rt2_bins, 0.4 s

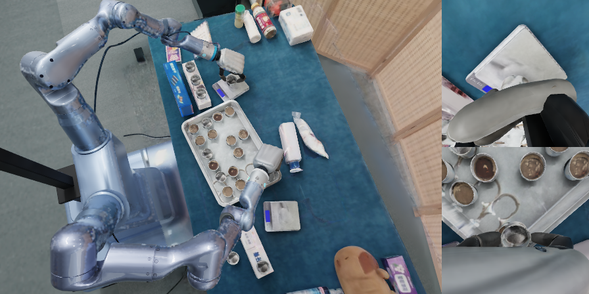R 511 -70 78, -7 5 -100, 57 82 0, 39, tips -11 98 114, -26 133 141, -31 77 83, -45 60 77, -63 68 61. L 511 309 52, -15 -31 -94, 90 -43 0, 39, tips 13 93 120, 28 129 139, 32 74 89, 50 64 80, 65 80 68. Camera 286 -269 1062, 9 29 -95, 95 -30 0

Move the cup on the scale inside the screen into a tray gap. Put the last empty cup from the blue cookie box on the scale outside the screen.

0 126 142 122 128 129 137 202 128 128 128 128 128 128 128 128 128 128 128 128 128 128 128 132 129 122 127 129 129 198 128 128 128 128 128 128 128 128 128 128 128 128 128 128 128
